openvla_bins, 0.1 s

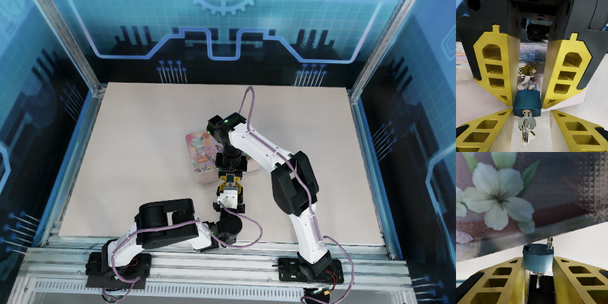R 8 91 955, -4 68 73, 100 8 -3, 23. L 10 115 960, 7 -83 55, 99 1 -11, 31. Camera 965, 0 -50 -87

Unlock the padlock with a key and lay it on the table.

128 129 129 128 129 127 35 126 133 124 128 128 128 86
